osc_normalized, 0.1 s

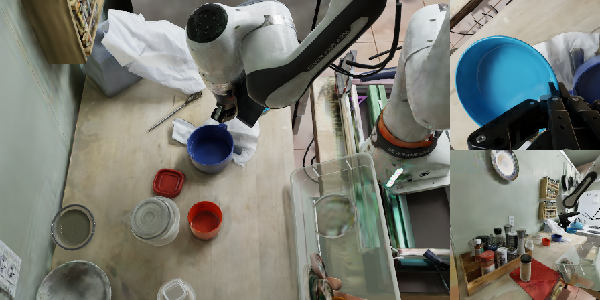R 352 -50 124, -16 -21 -97, 57 78 -26, 4. Camera 375 600 1012, 1 -53 -85, -100 -1 0

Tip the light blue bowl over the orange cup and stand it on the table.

[0.013, 0.069, -0.002, -0.005, -0.002, 0.033, 0.99]
